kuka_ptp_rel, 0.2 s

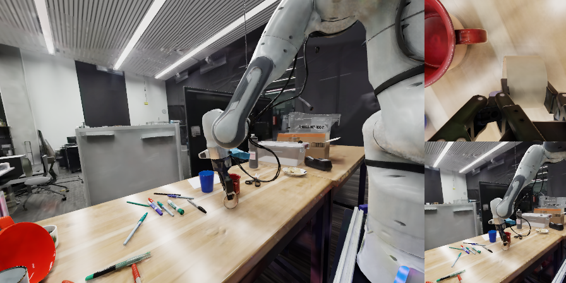R joints 15 4 0 -144 -10 142 -37, 423 98 52, -8 -15 -99, -87 49 0, 41. Camera 53 474 329, 77 -63 -10, -64 -77 -5

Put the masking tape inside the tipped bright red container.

PTP_REL {A1 0.04, A2 -3.25, A3 0.09, A4 0.46, A5 0.75, A6 -3.58, A7 -0.82}
GRIP(1.0)
